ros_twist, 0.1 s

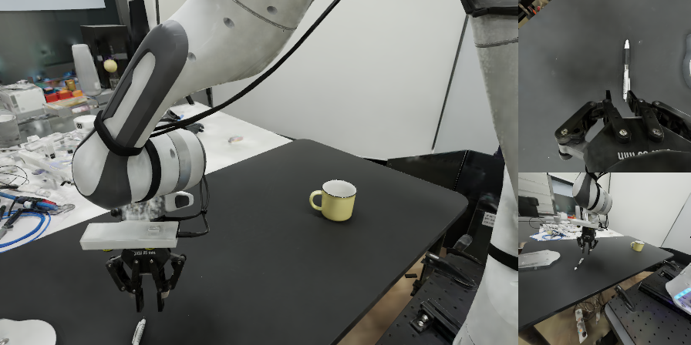R 472 260 64, -23 20 -95, 66 75 -1, 34. Camera 27 419 559, 63 -62 -47, -70 -72 0

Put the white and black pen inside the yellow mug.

twist: {linear: {x: 0.003, y: 0.030, z: -0.005}, angular: {x: 0.02, y: 0.02, z: 0.03}}
gripper: {position: 0.034}
